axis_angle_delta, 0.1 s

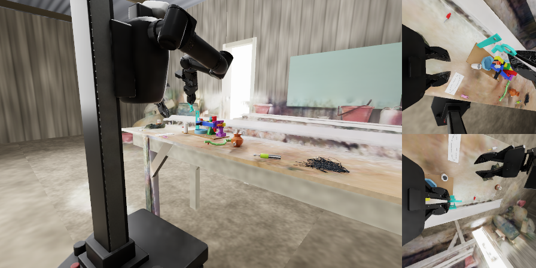R 509 131 213, 54 42 -73, 84 -21 50, 6. L 416 294 116, 11 -51 -85, -95 -30 5, 32. Camera -577 -840 258, 76 62 -18, 63 -77 0

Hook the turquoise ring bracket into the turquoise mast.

right position: 0.0 0.7 0.1; rotation: -0.85 -0.44 0.28 3.7; gripper: 0.0
left rotation: -0.74 -0.64 -0.18 0.1; gripper: 3.1
